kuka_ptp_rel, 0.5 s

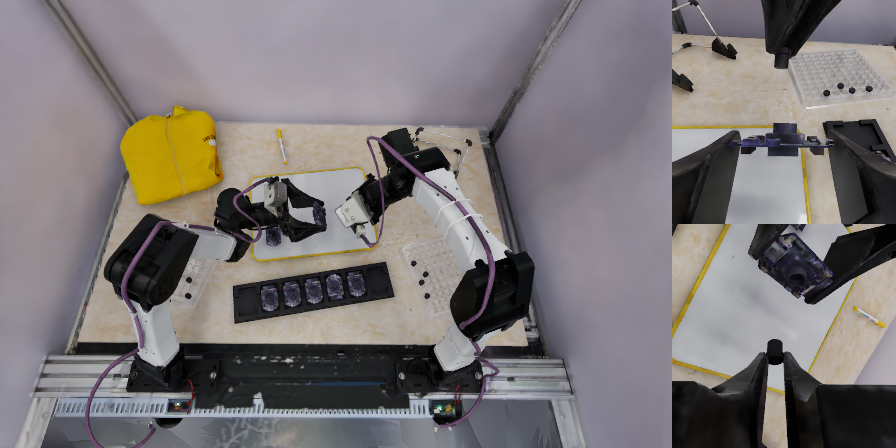R joints 19 99 92 -66 -40 -114, 345 -97 204, 0 68 -73, 65 55 51, 13. L joints -25 114 49 75 58 -10, 342 -23 166, 10 -99 10, -99 -10 2, 64. Camera -82 -48 931, 46 -2 -89, 0 -100 2

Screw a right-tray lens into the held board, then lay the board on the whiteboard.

R: PTP_REL {A1 2.58, A2 0.31, A3 -3.75, A4 6.20, A5 0.15, A6 -1.00}
R: GRIP(0.0)
L: GRIP(23.6)
